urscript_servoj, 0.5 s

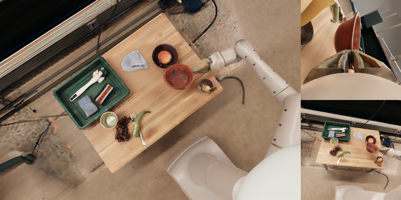R joints -56 76 68 57 13 78 -162, 484 -253 134, 26 95 -16, 43 4 90, 5. Camera 398 120 1348, 9 -8 -99, -63 -78 1
servoj([-0.9779, 1.3264, 1.1930, 0.9927, 0.2348, 1.3612, -2.8355])
rq_move(247)

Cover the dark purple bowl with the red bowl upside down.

servoj([-0.8862, 1.2512, 1.0738, 0.9442, 0.4595, 1.3494, -2.1851])
rq_move(255)
